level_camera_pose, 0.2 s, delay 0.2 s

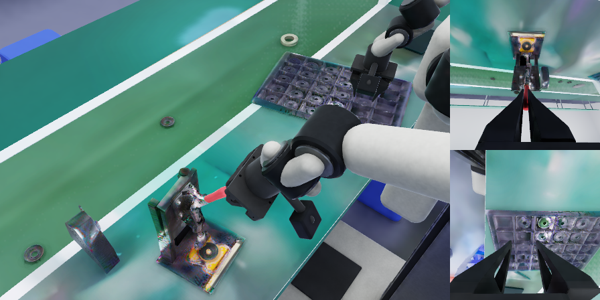R 364 647 802, -1 100 -1, -91 -1 42, 44. L 14 518 377, -43 86 27, -52 1 -86, 7. Camera 762, 0 73 68, 100 0 0
R591662450499600499409499542044 L504630344457586527448501414007

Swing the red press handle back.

R591662451499600499409499542044 L494620350466592521448501414007
